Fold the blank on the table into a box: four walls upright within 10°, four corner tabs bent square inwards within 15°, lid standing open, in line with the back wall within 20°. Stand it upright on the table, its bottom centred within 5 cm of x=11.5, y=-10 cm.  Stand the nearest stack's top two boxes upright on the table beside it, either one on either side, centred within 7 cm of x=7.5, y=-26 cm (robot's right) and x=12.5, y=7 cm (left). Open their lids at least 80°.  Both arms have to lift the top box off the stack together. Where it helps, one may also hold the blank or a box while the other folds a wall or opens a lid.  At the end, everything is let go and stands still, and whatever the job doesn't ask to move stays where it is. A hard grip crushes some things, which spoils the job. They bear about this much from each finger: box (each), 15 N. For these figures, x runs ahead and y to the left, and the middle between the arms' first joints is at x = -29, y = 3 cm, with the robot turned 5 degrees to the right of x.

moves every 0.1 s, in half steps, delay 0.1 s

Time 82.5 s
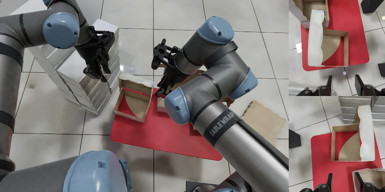C564 R513659331464593498529514595041 L466659346529593477470486406040

R497496497500500500540 L499494496500500500540
R498498501500500500540 L499498498500500500540
R501502502500500500529 L500500500500500500526
R501502502500500500514 L500500500500500500512
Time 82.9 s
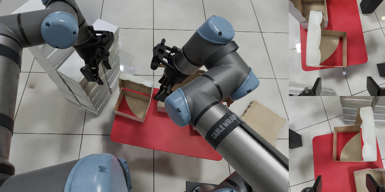C564 R513658331464593498529514595081 L466658346529593477470486406080

R501504502500500500508 L501502502500500500507
R501504502
R501504502
hold
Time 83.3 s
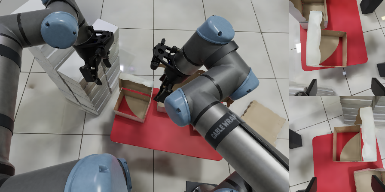C564 R513658331464593498529514595088 L466658346529593477470486406087

hold
hold
hold
hold
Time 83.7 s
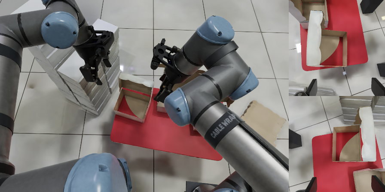C564 R513658331464593498529514595088 L466658346529593477470486406087

hold
hold
hold
hold
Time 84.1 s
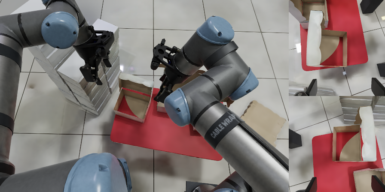C564 R513658331464593498529514595088 L466658346529593477470486406087

hold
hold
hold
hold
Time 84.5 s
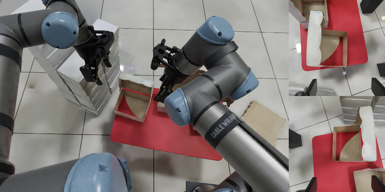C564 R513658331464593498529514595088 L466658346529593477470486406087

done
